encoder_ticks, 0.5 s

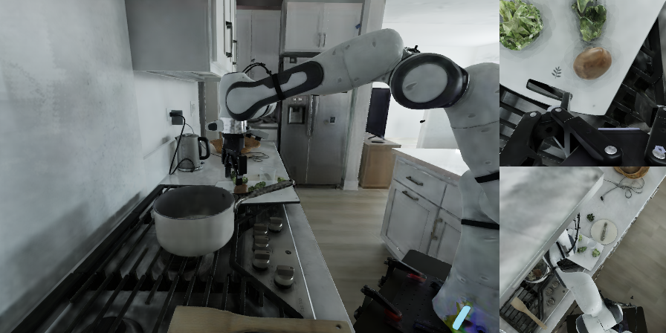R joints 31 28 -14 -84 7 111 -61, 650 235 125, 0 0 -100, -97 25 0, 78. Camera 50 744 421, 68 -67 -30, -69 -72 2
2401,2366,1889,1096,2123,3307,1356,78

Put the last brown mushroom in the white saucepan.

2395,2356,1890,1082,2121,3309,1340,64
